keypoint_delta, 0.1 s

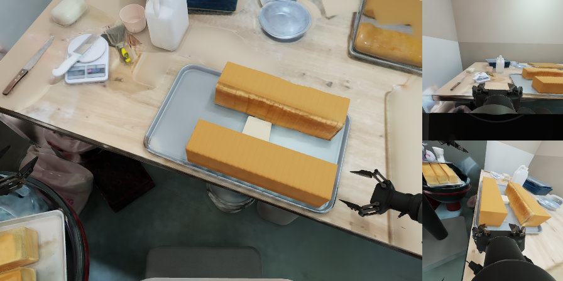R 395 849 259, -63 61 48, 43 -24 87, 89. L -490 716 307, 36 26 89, 93 -3 -37, 89. Camera 935, 0 90 43, 100 0 0

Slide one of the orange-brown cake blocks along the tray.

R492511501502502494495502497
